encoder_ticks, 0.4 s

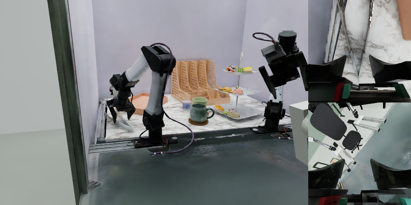R joints 140 61 62 -21 -5 27, -282 -91 297, -76 56 -34, 65 61 -45, 88. L joints 31 76 38 -22 6 8, 241 444 34, 46 18 -87, 38 -93 1, 79. Camera -875 492 478, 93 -19 -30, -20 -98 0
3642,2745,2753,1813,1993,2350,88,2399,2916,2484,1795,2117,2137,79

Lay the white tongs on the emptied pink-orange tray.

3642,2745,2753,1813,1993,2350,88,2394,2940,2465,1861,2110,2135,80
